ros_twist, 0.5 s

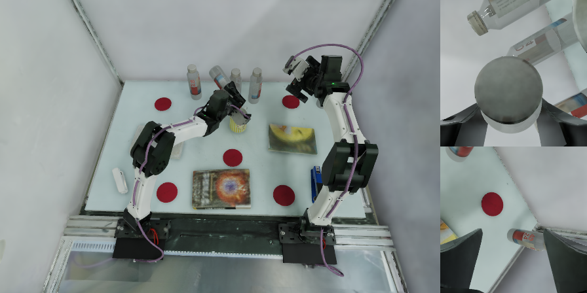R 523 -303 256, 80 29 -53, 60 -53 60, 87. L 546 -15 185, 85 -43 -30, -7 47 -88, 57. Camera -175 -24 950, 50 5 -86, 4 -100 -3

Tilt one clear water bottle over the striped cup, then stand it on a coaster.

right_twist: {linear: {x: 0.000, y: 0.000, z: 0.000}, angular: {x: 0.00, y: 0.00, z: 0.00}}
right_gripper: {position: 0.087}
left_twist: {linear: {x: 0.000, y: 0.009, z: 0.001}, angular: {x: -1.27, y: 0.64, z: 0.43}}
left_gripper: {position: 0.030}
